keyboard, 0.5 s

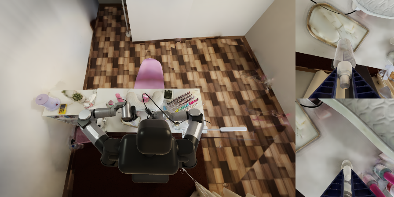R 21 1172 273, -26 92 29, 75 0 66, 14. L -158 1079 223, 0 100 -1, 97 0 25, 28. Camera 1234, -1 92 38, 100 1 0

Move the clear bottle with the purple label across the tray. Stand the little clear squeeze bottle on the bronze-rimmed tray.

R> r22 s1 x6 L> a27 w8 x12
